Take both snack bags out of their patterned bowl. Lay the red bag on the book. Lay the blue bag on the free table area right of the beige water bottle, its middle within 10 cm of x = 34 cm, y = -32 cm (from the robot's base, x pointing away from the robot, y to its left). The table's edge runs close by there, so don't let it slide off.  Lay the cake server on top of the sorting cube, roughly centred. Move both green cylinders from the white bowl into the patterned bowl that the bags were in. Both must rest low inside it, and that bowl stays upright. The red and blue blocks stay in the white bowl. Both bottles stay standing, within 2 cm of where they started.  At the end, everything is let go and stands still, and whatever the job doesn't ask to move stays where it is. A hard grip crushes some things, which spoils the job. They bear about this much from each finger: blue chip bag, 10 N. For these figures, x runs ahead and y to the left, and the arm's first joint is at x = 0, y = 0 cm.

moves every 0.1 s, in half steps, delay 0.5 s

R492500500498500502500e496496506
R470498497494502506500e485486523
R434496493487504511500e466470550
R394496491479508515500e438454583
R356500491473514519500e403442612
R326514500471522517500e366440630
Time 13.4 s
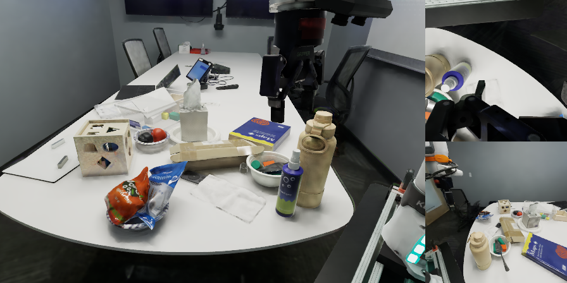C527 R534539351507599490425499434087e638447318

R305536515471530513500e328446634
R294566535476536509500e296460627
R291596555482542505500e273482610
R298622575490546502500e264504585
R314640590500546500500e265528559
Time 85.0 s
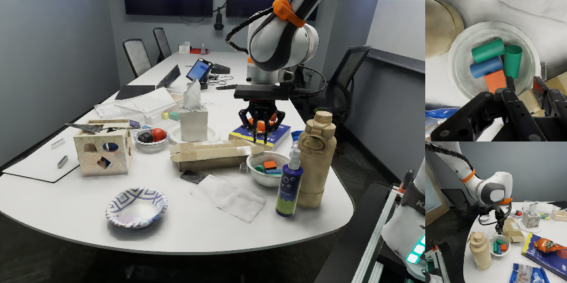C527 R536584422506600495406508532028e590440359

R504500506498502490500
R502500506500502492500
R502502506
R502504504
R504502502
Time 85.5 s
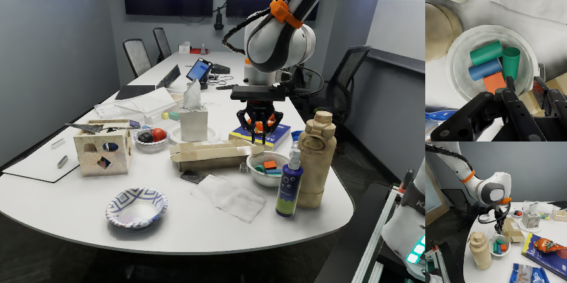C527 R536584421508600495406509534028e589441359

hold
hold
hold
hold
hold
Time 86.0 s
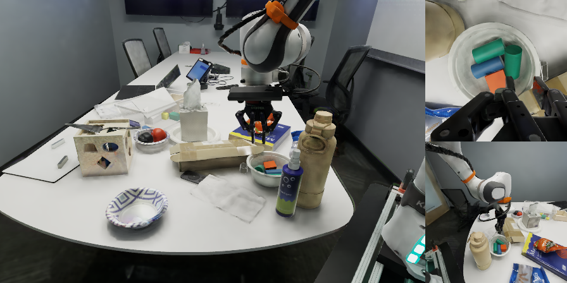C527 R536584422512599495407513535028e587441359

hold
R498498498
R498498496
R498498496
R498498498
hold
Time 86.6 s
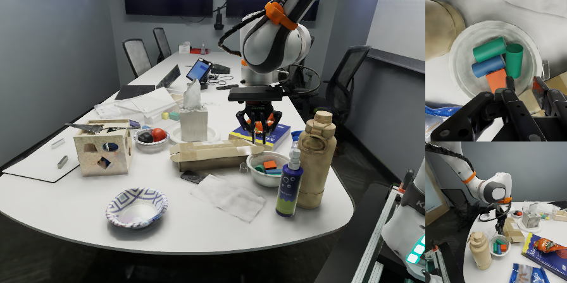C527 R536584423512599495407513535028e586441359

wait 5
R504522496492496504509
R508544496486494505509
R512566497480492507507
R514584503478490507500
R510590506486492503500
R503584512494496500500
R497574514
R493556516
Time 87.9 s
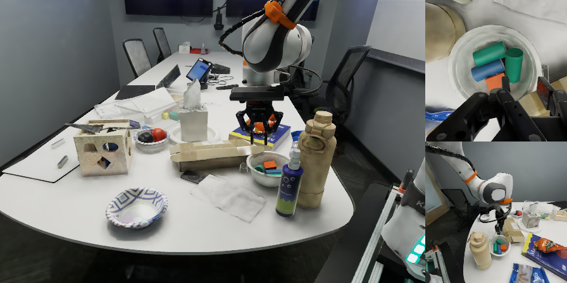C527 R536586421509599490406512533037e586442360

R493546516
R495540518
R495536518
R497536518
R497536518
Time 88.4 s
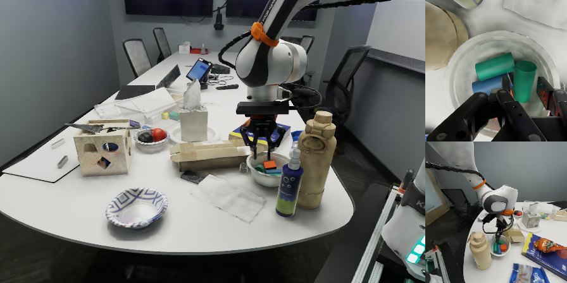C527 R539597419507598481405513528037e576446363

R497536518
R497538518
R497532520
R497526520
R497522520
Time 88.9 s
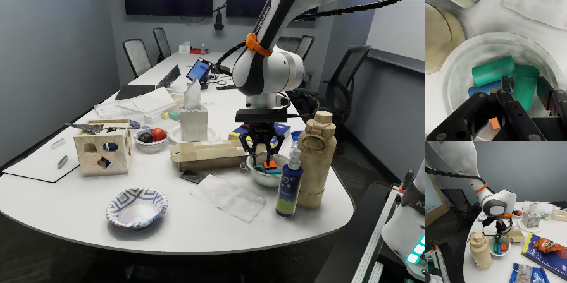C527 R539602418508598481405513528037e572448364

R497520520
R497520520
R497520520
R499518518
R499514512
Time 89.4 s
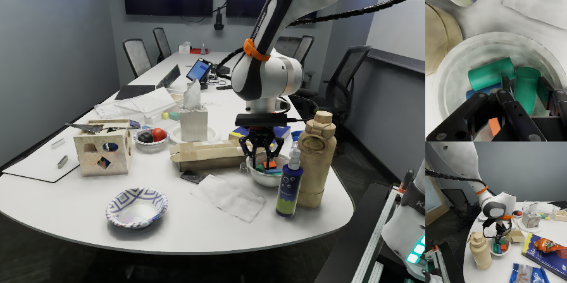C527 R539605418508598481405513528037e570450365

R500508508
R500504504
hold
hold
hold
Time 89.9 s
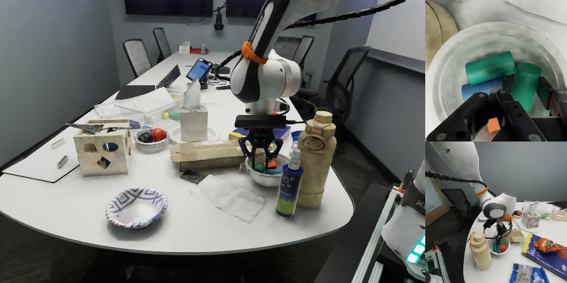C527 R539606419507598482405512529037e568451365

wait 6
R500498498500500502463
R500496498500500502463
R502496498500500500466
R504498494498500500474
R504476494498500500475
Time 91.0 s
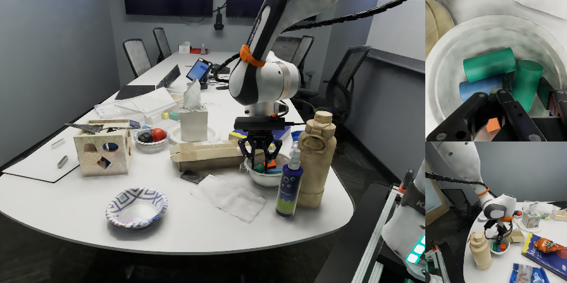C527 R539607420508598483405512529037e566452366

R504454494498500500475
R500418492
R497388486
R475374469
R458372452
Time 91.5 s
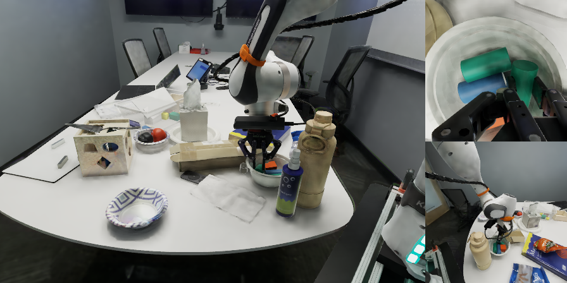C527 R538607421507598483405512529025e567451366

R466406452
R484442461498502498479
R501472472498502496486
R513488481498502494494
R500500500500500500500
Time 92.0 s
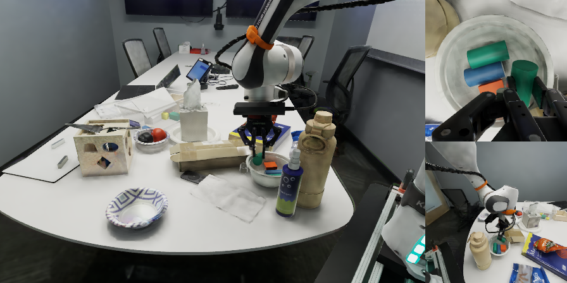C527 R536595422507599484405511527023e574447363

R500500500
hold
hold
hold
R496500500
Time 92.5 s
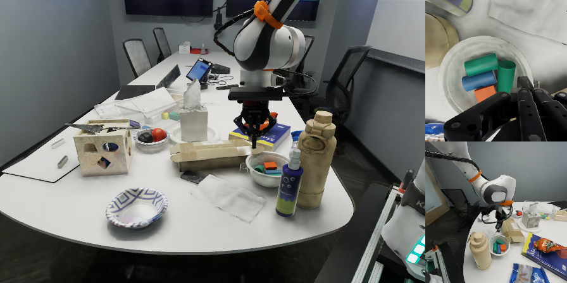C527 R532587419505599484404509527000e583443360

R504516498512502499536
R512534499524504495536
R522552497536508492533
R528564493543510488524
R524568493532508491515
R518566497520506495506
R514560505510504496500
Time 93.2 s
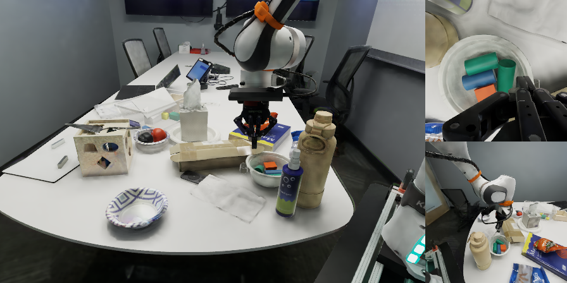C527 R532587419505599486404509528007e582443360

R508542510506504498500
R502538508
R500534508
R500530508
R500528510
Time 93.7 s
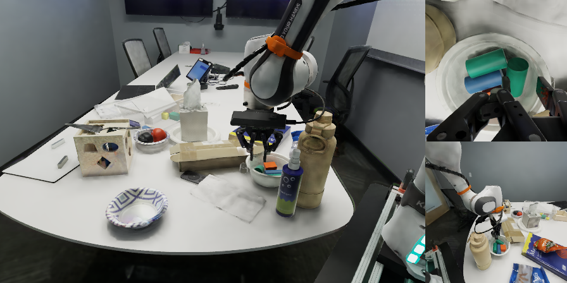C527 R536598418509599505406507532036e578444358

R500528510
R498528510
R496528510
R496524510
R494520510
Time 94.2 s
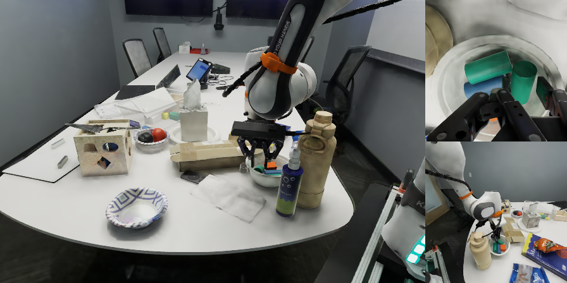C527 R538604418510599506406507534036e572447359

R494514508
R494512508
R496512508
R496512508
R496510506
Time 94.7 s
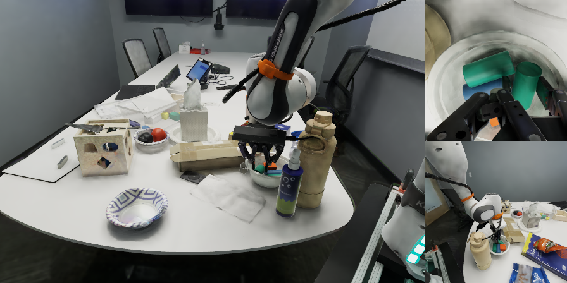C527 R538607418510599506406507535036e569449360

R498508506
R498506504
R498506504
R498506504
R498506504
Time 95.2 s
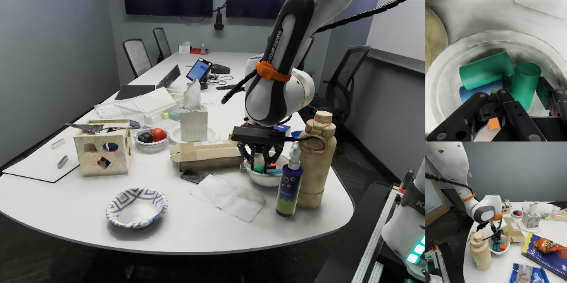C527 R538607419509599506406507534036e568449361

R500506504
R498506504
R500506504
R500506504
R498506504
R498506504
R498498504
R498488504
R498476504
R500464504
R502436502
R506412496
R509414488480494503500
R511424482464488506500
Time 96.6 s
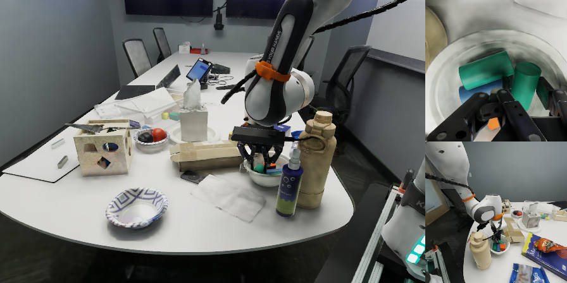C527 R538608419509599506406506534036e569449361

R517440485452482510500
R518452493447478512500
R518460497447476514500
R516464497447474514500
R514468499447474512500
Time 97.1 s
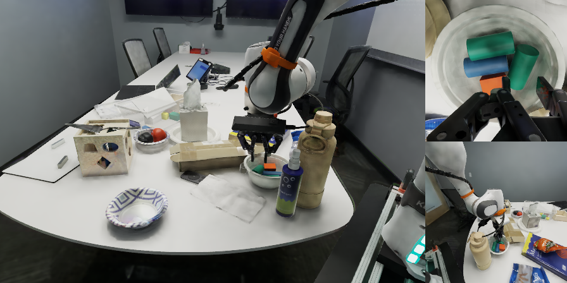C527 R538600422510599506405508531036e574446360

R514472503448474510500
R516476507448474508500
R516478509448472508500
R512486509462480504500
R506492506478488501500
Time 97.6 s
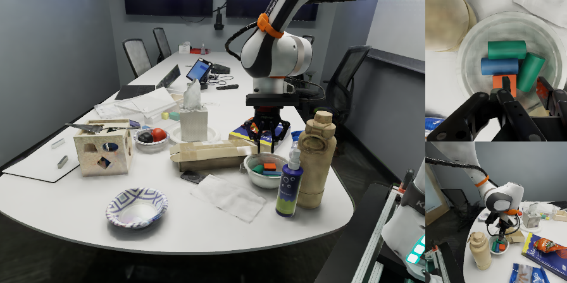C527 R542592422503597476402507516036e580445364

R500496500488494497500
R498492492492498498500
R498488492494500498500
R500484494
R502486496
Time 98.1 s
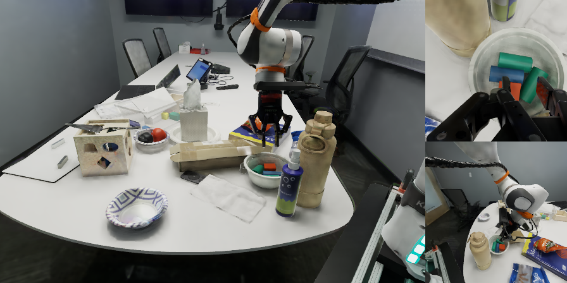C527 R545588423502587451400502499036e575450372

R504490498
R504492498
R506494500
R504496500
R502496498
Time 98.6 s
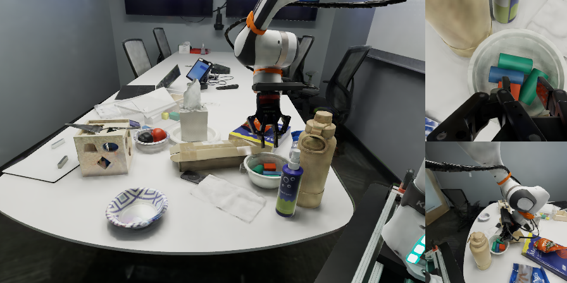C527 R545589423504585448400502497036e572452374

hold
hold
hold
hold
hold
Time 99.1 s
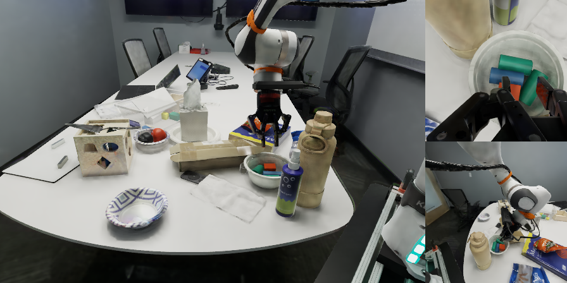C527 R545588423504585447400503497036e572452374

R502500496
R502502496
R502502496
R502502496
hold
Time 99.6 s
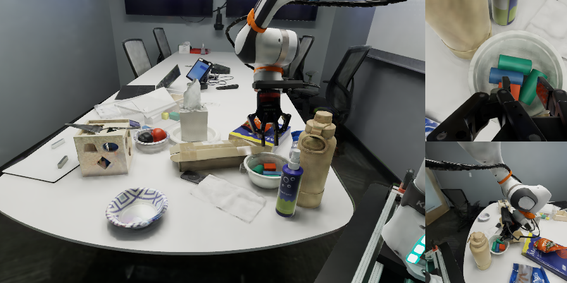C527 R545587423503585447400503498036e573452374

hold
hold
hold
hold
R499522488504500500532
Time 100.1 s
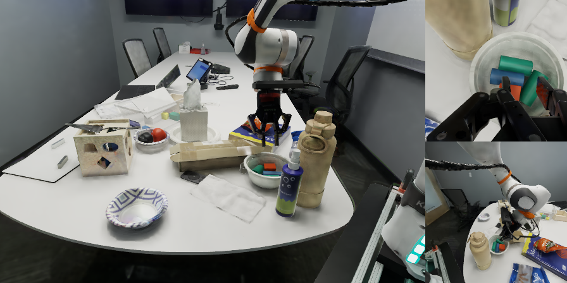C527 R545587423504585447400503497036e573452374

R497542472506500500532
R496558462510502500529
R492564458510502500520
R488558461508504502511
R487540473506504502500
R489536483504504504500
